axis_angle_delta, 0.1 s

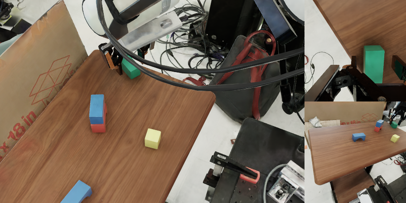R 640 -232 26, -2 0 -100, 46 89 -1, 60. Camera 299 291 707, 28 -53 -80, -88 -47 0

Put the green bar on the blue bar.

position: 0.6 -0.4 -0.5; rotation: -0.10 -0.80 0.59 1.1
